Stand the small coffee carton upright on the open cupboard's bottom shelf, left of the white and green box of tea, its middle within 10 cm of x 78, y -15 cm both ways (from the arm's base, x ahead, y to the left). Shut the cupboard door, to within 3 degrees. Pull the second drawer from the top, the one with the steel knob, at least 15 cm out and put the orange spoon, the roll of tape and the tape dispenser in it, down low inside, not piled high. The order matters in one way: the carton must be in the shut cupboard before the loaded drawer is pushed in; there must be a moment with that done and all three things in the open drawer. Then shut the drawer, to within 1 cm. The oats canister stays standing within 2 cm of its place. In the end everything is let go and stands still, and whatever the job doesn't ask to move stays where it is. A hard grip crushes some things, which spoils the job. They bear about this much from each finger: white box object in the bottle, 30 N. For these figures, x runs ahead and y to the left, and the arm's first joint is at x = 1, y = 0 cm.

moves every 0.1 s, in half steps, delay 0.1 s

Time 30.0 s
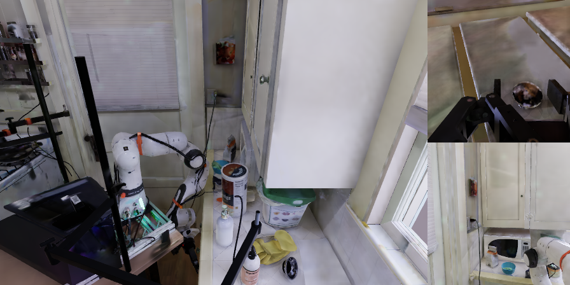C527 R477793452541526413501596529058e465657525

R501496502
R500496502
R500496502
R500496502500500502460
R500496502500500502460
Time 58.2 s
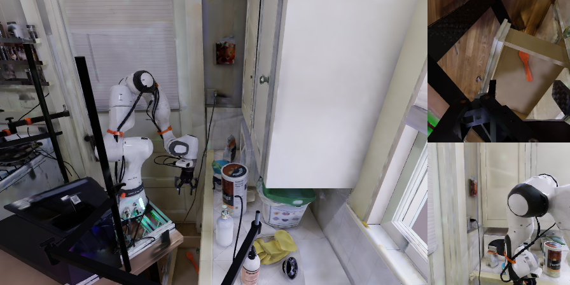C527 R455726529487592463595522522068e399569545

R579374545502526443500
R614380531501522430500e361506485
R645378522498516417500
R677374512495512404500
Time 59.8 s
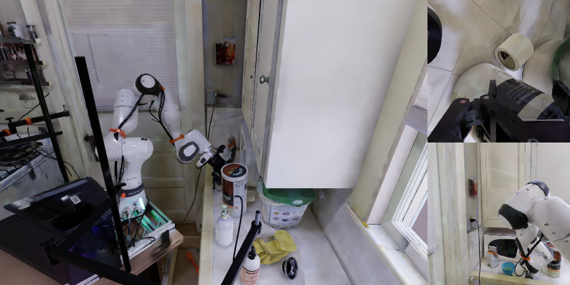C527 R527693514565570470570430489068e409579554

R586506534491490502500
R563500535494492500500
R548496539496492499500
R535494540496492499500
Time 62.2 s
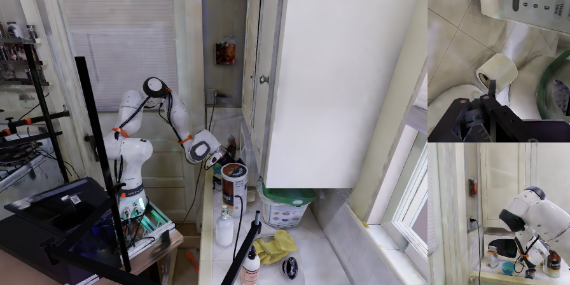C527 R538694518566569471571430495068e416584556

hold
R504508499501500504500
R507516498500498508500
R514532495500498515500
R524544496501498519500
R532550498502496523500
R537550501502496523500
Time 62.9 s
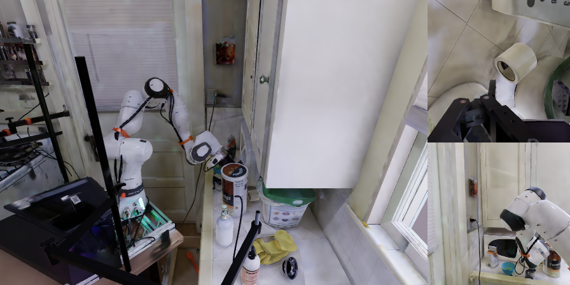C527 R538699516562572469575434496068e419584555

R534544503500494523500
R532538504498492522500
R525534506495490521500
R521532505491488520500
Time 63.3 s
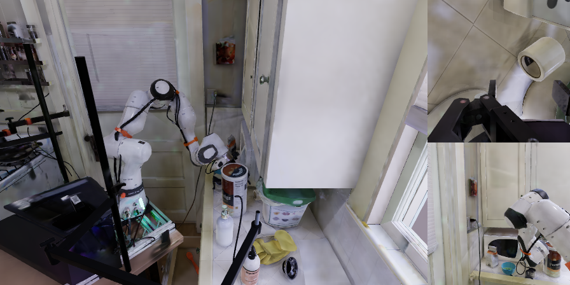C527 R541705515555577469581441498068e427584551

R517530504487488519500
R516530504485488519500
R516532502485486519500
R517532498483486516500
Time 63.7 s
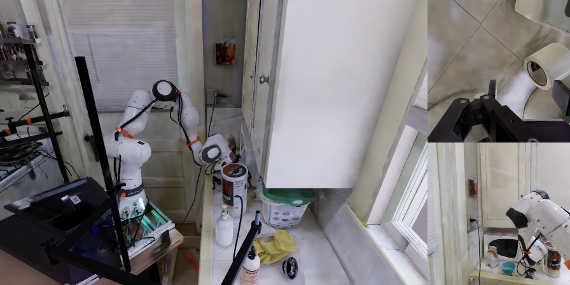C527 R542708515550580467585448504068e430585550

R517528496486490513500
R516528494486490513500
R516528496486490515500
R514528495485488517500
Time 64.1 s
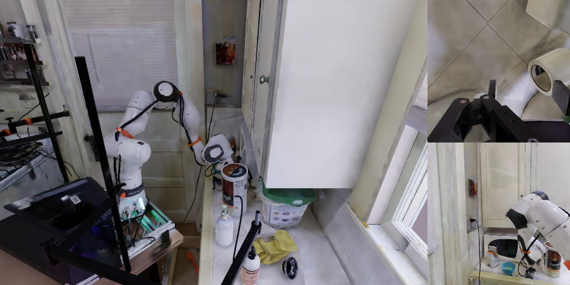C527 R543711514547580464588453510068e431586550

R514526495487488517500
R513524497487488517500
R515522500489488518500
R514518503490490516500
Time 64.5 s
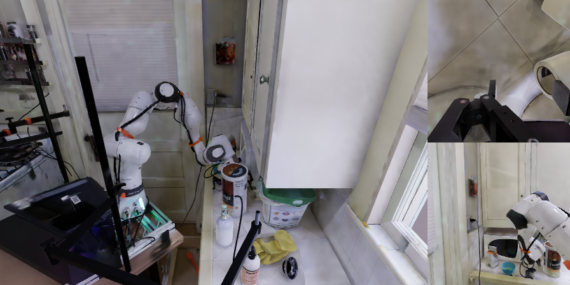C527 R543712512543581461590460517068e433586549

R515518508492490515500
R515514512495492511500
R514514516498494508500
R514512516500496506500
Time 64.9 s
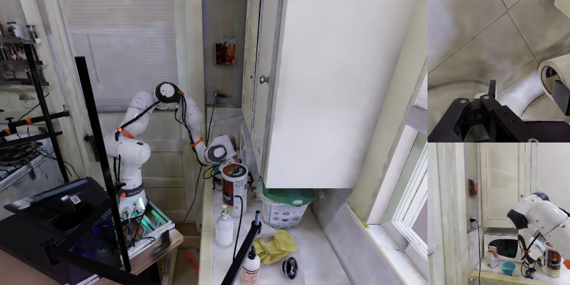C527 R543713511541582459591465521068e433586549

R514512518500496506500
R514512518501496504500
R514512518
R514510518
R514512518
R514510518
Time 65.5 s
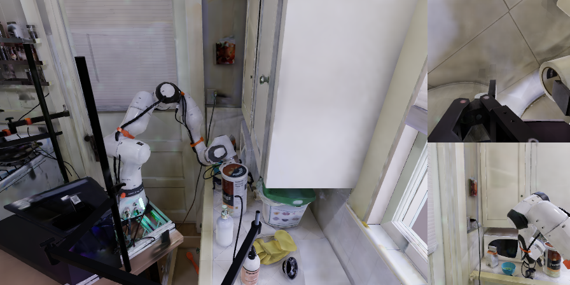C527 R543714511540582459591466521068e434586548

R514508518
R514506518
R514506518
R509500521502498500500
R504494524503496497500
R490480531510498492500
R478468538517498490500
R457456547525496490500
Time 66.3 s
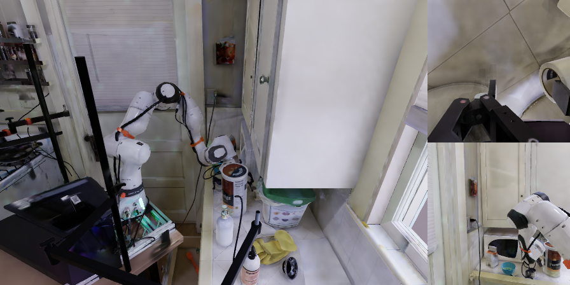C527 R543713512541582460591465522068e433586548

R436450548531496493500
R414448546531488502500
R400448545529480507500
R399456540524470519500
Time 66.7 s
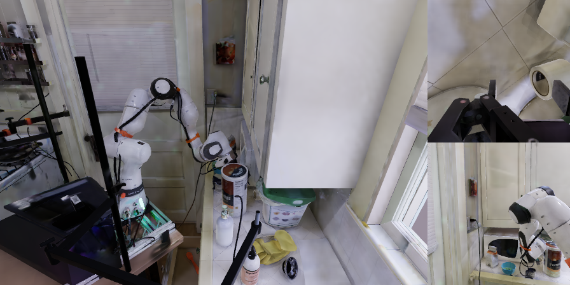C527 R538707518545584470589460521068e429578544

R402462537518464527500
R412470531514460534500
R421476525510460542500
R428480523507458545520
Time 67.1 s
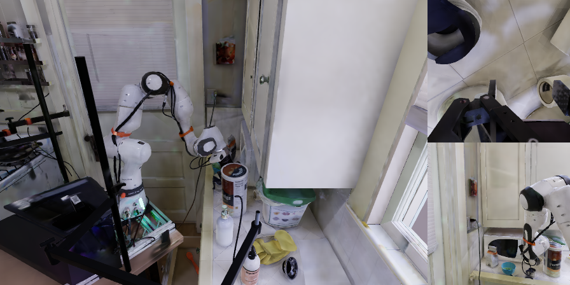C527 R527703524539590481589469533068e424567531

R437478521505458545520
R441476522503458544516
R445478523503458544507
R444484525501458544500
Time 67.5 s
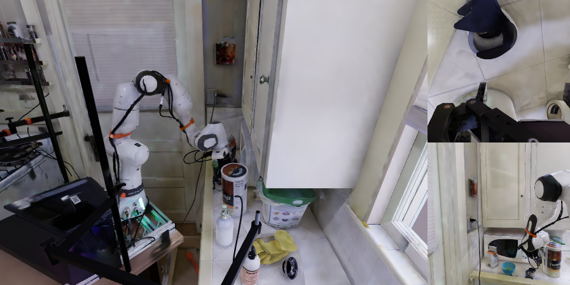C527 R518701526521597487586488550088e423560516

R446490526501458544500
R454496519501466537500
R463500515502474532500
R475504510503484519500
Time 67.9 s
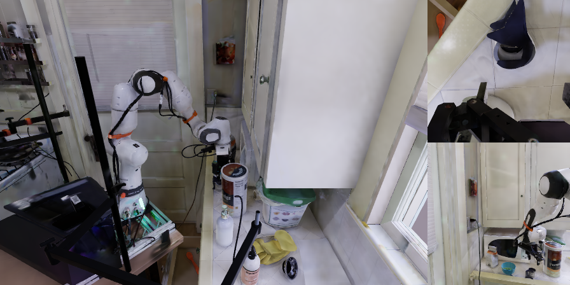C527 R512698529504599489575504566087e422558513

R484506506503492513500
R487508503502496509500
R489510503502498507500
R491510504503500505500
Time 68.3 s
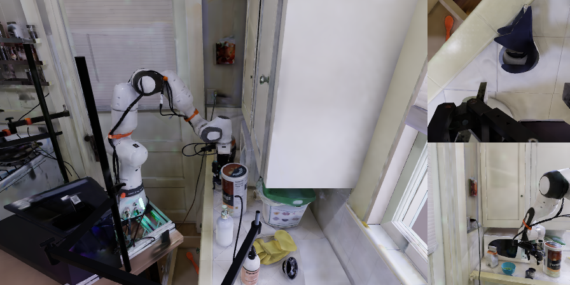C527 R511698530500599489571508570087e422558513

R491510504
R493510502
R496508499
R499508498
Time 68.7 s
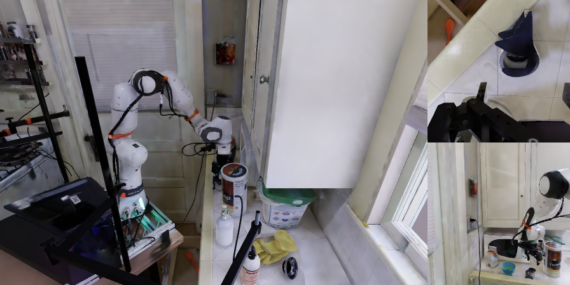C527 R510698530498600490571508570087e422558513

R500506498
R500504498
hold
hold
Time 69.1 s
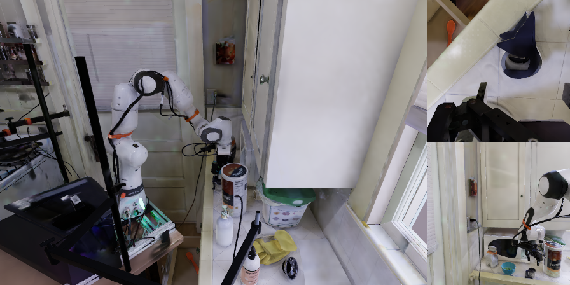C527 R509699530497599490571509570087e423559513

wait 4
R494510507500498500500
R487520511
R479540517500494500500
R474556520500494500500
R480566515500494498500
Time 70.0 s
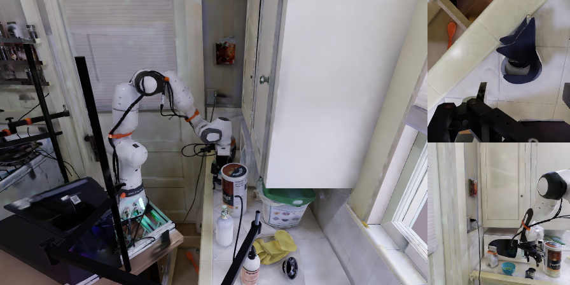C527 R508701531497599490570509571087e423560515

R485570511
R491560504
R496548501
R498530500
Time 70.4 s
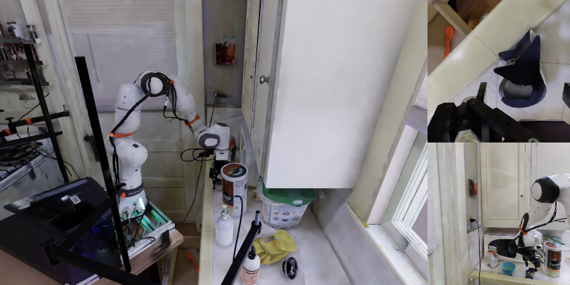C527 R506710533496599490569510572087e427563520

R500514498
R502504499
hold
hold
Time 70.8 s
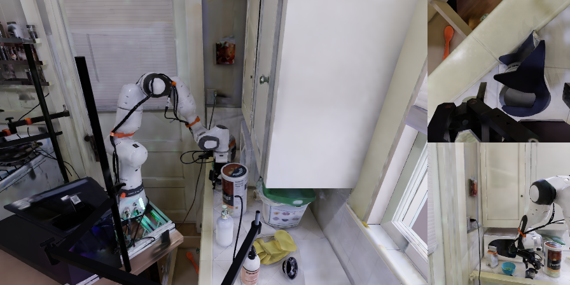C527 R505713533496599489569510572087e428564522

R502500499501500496460
R500500498501500496460
R497502497500500498460
R495502497500500500460
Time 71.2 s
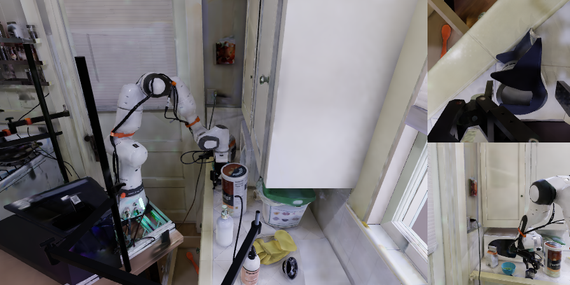C527 R506713534498599490569509572070e428564522

R494500499500500500460
R496500499500500500460
R494500499500500500460
R494500499500500500460
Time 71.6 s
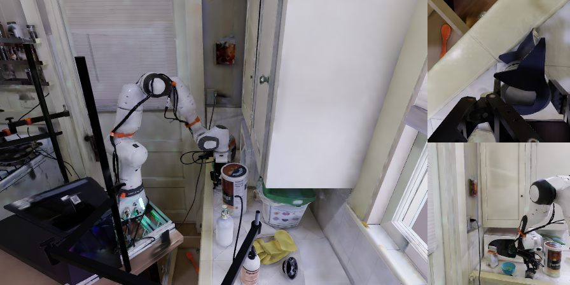C527 R506713533498599490569509572058e428564522

R494500499
R494500499
R494500499
R494500499
R485476500
R477452500
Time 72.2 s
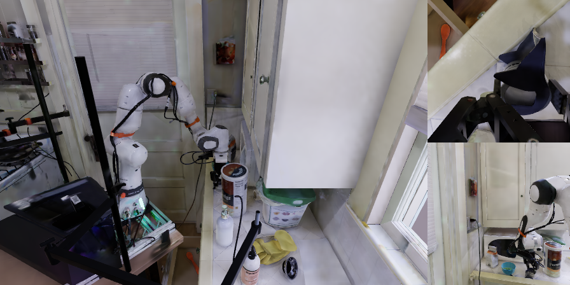C527 R506713533498599490569508572058e427563521

R431426503502504517490
R387402506503510530490
R353414510507516537490
R338434513512518536490
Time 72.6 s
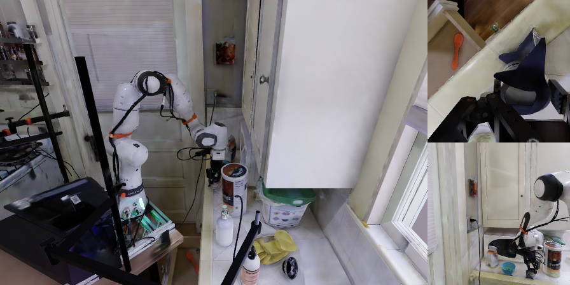C527 R497707533490599490569514571058e423560516

R338496511518516527490
R342548512522516520490
R353592510521514514490
R368616508519512507490
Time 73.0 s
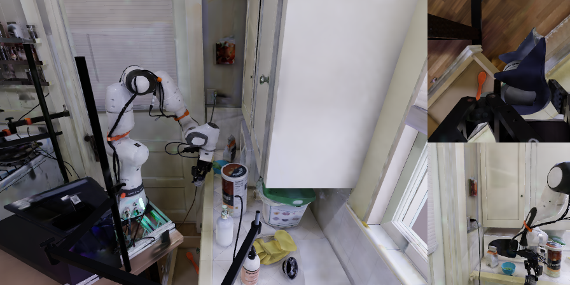C527 R473707535475597501572518567058e416555508

R396626486507508498490
R420630467494506492490
R452630436475504483490e568570629
R474628415462504480490e580590634
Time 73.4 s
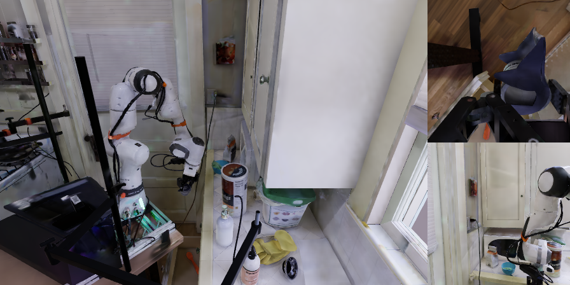C527 R454724533475597509576513563058e419559518

R500624386445506474490
R517622368436506469490
R531622353426506465490
R538628351421508461490
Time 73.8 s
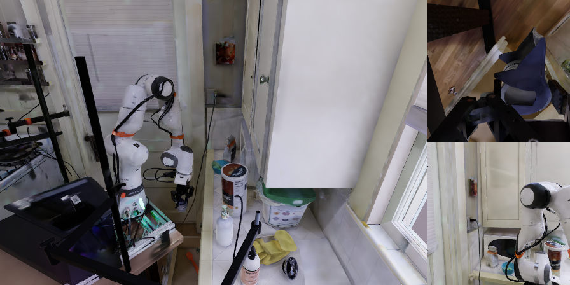C527 R451739514490598483580518557058e427573537

R543634356424506464490
R546640359428502465490
R551646371443496473490
R558648378455492480490
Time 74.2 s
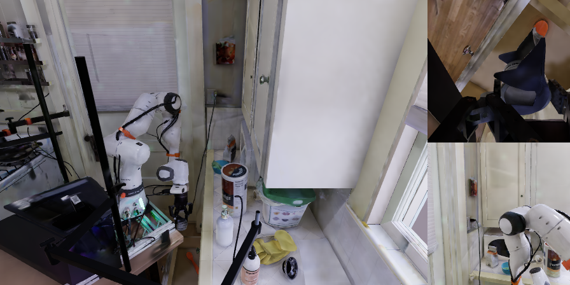C527 R452755491503585447584527547058e430605561

R555654396478488497490e588718494
R551658414495486511490
R541658434512486526490
R534654447525488533490e700586338
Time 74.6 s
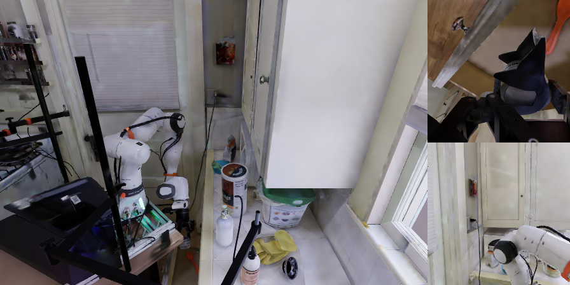C527 R457770477507578438579533551058e434630564

R534638457527490532490e672566335
R534626463528490530490
R533606467522492520490
R526592470515492514490
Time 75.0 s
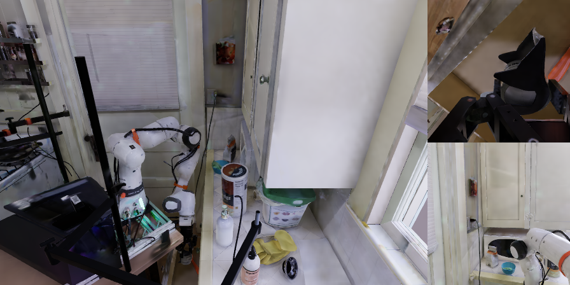C527 R460788466495585447570540559058e459640543

R518578471511492507490
R514568470505494503490
R512556476504496501490e508550467
R513546483
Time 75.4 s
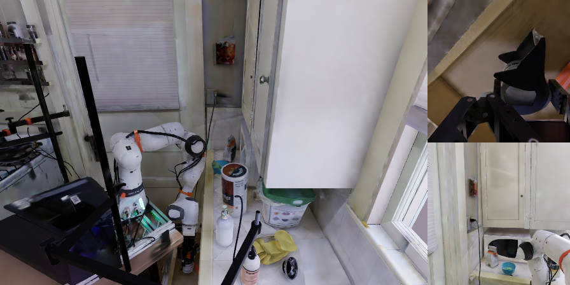C527 R461795462494586450568541562058e464644534

R513536491
R511528499
R512524503
R509524504
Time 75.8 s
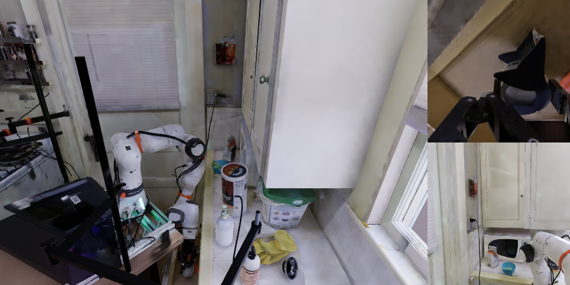C527 R461797460494586450566541563058e465647532

R509522504502502499514
R510522502502502499512
R508520500502502499512
R504516499502502499506
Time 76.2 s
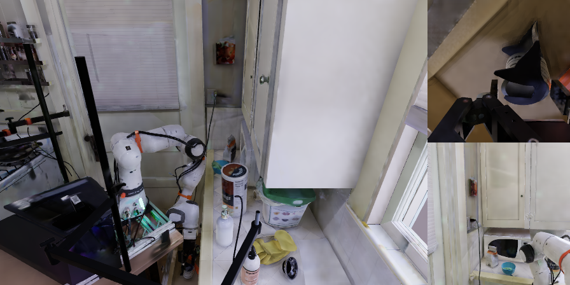C527 R463798460495587450566540563070e465648532

R500510498
R498506500
hold
R499498504
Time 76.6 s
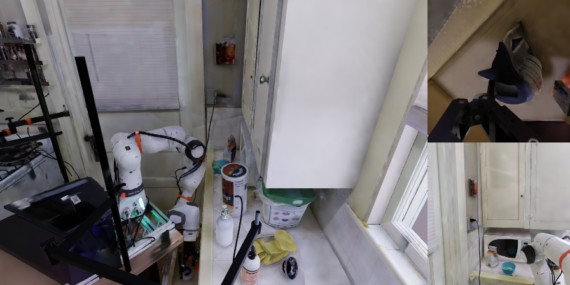C527 R463800460494587451567540563070e465649530

R501498504
R499498504
R499498504
R499498504
R499498504
R499498504
R498496501
hold
R498496500
R498496500
R498496500
R498496500
R498496500
R498496500
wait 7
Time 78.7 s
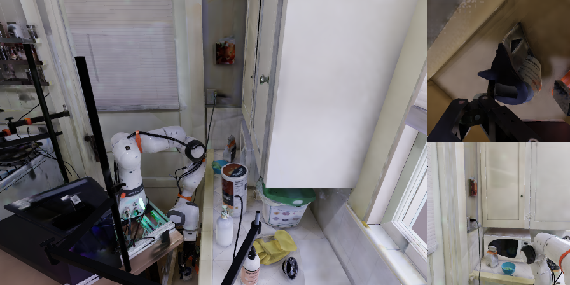C527 R463800460495587451567539563070e465649531

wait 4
R499490512496502499500
R496478524494504499500
R493454554491510496500
R487434583489514495500
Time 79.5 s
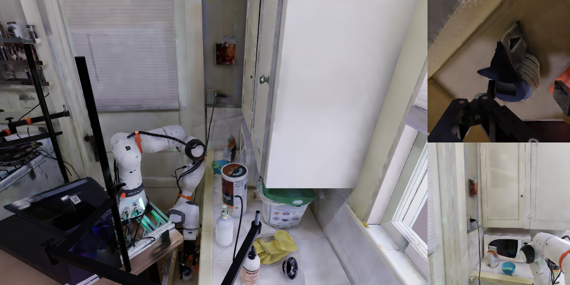C527 R463798461495587450568539562070e464647533

R482416621498516493500
R481404650506514493500
R474390659514518495488
R468380657521524499488
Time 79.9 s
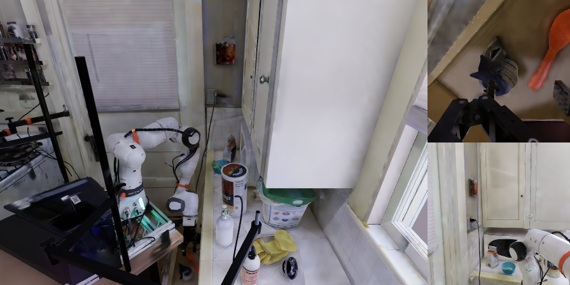C527 R462789478498586449572537559069e454637548

R465364646524532504491
R461352639524538510500
R458340634525544515500
R456332633525546517500
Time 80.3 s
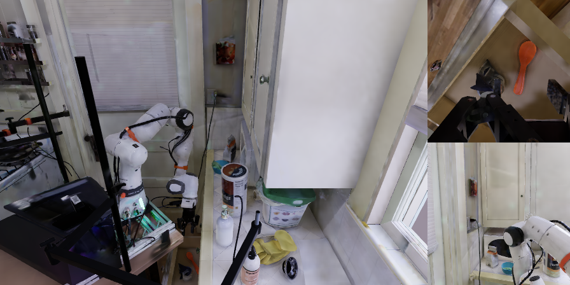C527 R459772499491591459578532553058e444613555

R451328636525548517500
R447330637527546517500
R452332632525544517500
R459336628525544515500
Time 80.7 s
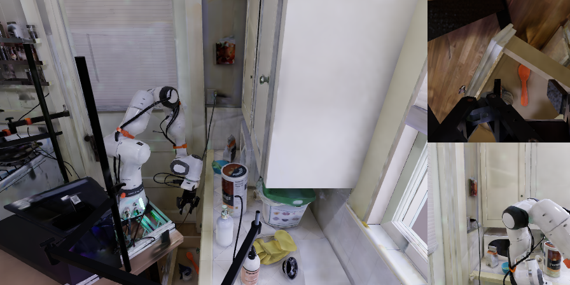C527 R454750518477594473586532540058e426586552

R484344613520542503500
R507352603516540494500
R539366584507534479500
R562378572502530468500
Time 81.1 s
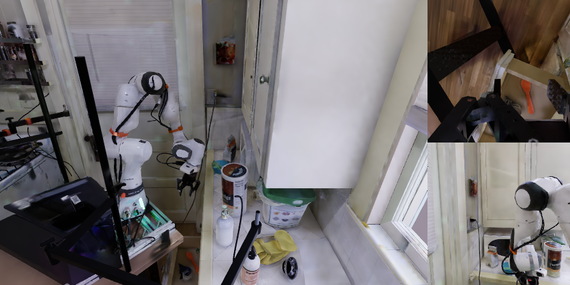C527 R455729532474595484592529526058e414566537

R598394552494526451500
R629408537487524437500
R657418525482520425500
R677422516477518418500e430524581
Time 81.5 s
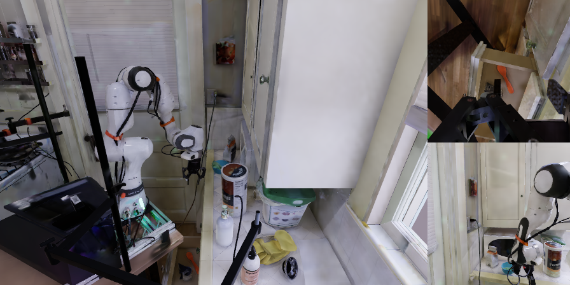C527 R469714537495598481599508515058e408558523

R696422507473516413500e407560648
R716416495466514405500
R718416479467512403500
R713416465469508403500
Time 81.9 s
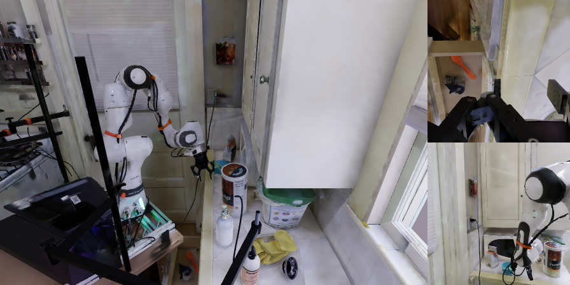C527 R490707536526593472597475506058e401562533

R694426450478506408500
R679436438487504414500
R666450433495504420500
R655462432500504426500
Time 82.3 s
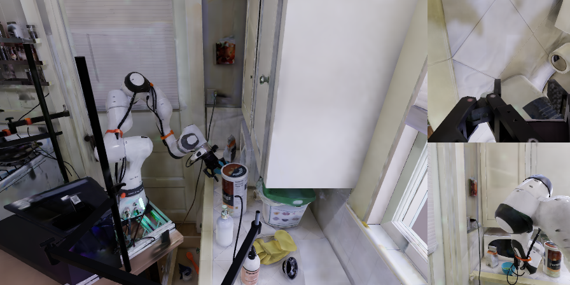C527 R513699527557574464580440503058e394581557

R643482450506504436500
R635498470510504443500e582672568
R631512496511502455500e591638542
R627522514511498466500
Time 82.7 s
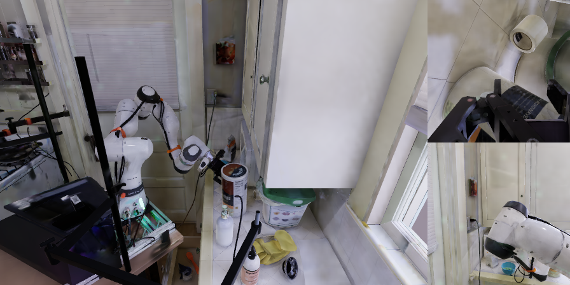C527 R528697514573557462560420496058e402603570

R618524522503492480500
R612520522496486493500
R593512526492484498500e574526486
R577508530492484500500e560512484
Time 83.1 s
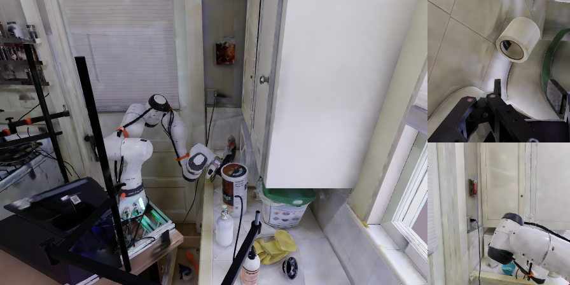C527 R540702510577551462553416494058e413614571

R557504535496486501500
R542500539498488500500
R532496543500490498500
R527494542501490496500
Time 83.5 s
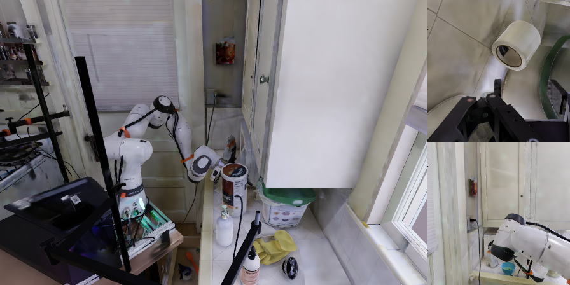C527 R545703509577551462555416499058e420615570

R525494541503492497500
R523494539503492497500
R521496532502494499500
R515496520
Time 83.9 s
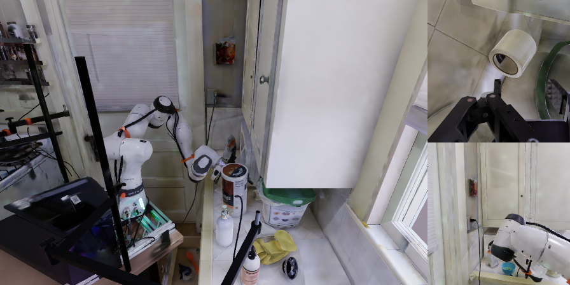C527 R547703513579550464554416500058e420615570

R508498508
hold
hold
hold
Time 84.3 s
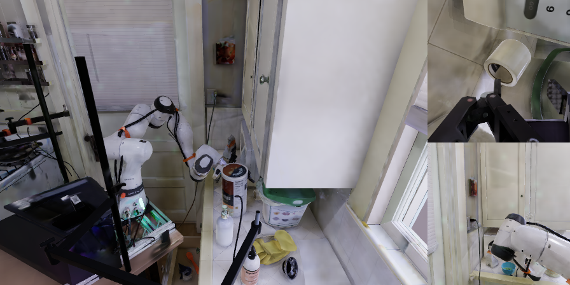C527 R549702515579550466553416500058e420615570

hold
hold
hold
hold
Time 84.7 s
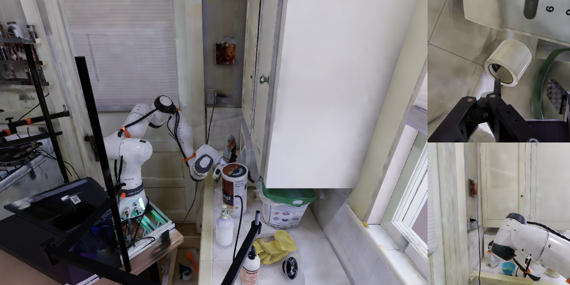C527 R549703515579551466554416500058e421614569

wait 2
R500502498496498501500
R505506497492496500500
R514510495485492502500
R522514493481490501500
R531518491477488502500
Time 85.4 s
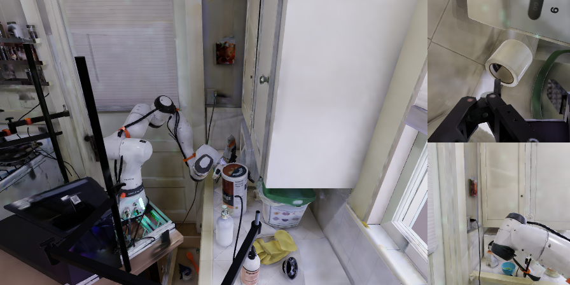C527 R549703515579551466555416503058e421615569

R539522493475486502500
R543524494473486501500
R545524495473486501500
R543522494475486500500
